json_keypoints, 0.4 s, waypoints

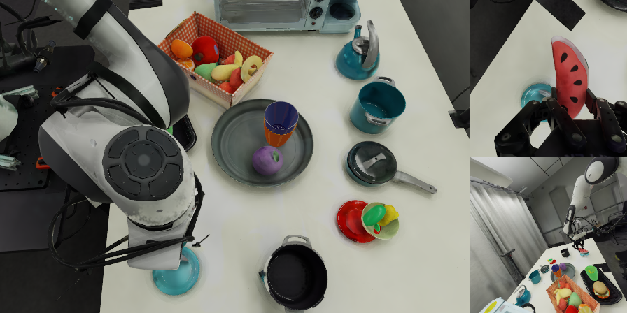R 450 -300 109, -12 11 -99, 79 61 -2, 45. Camera 559 -465 692, 4 45 -89, 100 -9 0
{"arm": {"points": [464.1, -313.1, 227.1, 424.5, -319.5, 109.4, 476.1, -279.7, 107.9]}}

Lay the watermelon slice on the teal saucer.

{"arm": {"points": [477.4, -388.4, 201.7, 445.3, -371.8, 86.5, 465.2, -355.1, 86.3]}}
